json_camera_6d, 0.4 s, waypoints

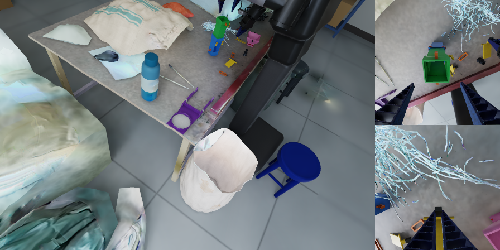R 359 -639 1485, -50 44 74, 74 -23 63, 11. L 225 -665 1210, -17 55 81, 87 -29 39, 84. Camera 868, 17 -56 -81
{"right": {"position": [0.359, -0.639, 1.485], "rotation": [-0.454, -0.865, 0.214, 0.739, -0.232, 0.632], "gripper": 0.011}, "left": {"position": [0.225, -0.665, 1.210], "rotation": [-0.453, -0.779, 0.434, 0.874, -0.293, 0.387], "gripper": 0.084}}

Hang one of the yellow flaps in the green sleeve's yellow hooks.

{"right": {"position": [0.367, -0.639, 1.438], "rotation": [-0.351, -0.923, -0.158, 0.532, -0.335, 0.778], "gripper": 0.000}, "left": {"position": [0.225, -0.665, 1.210], "rotation": [-0.454, -0.779, 0.432, 0.874, -0.293, 0.388], "gripper": 0.084}}
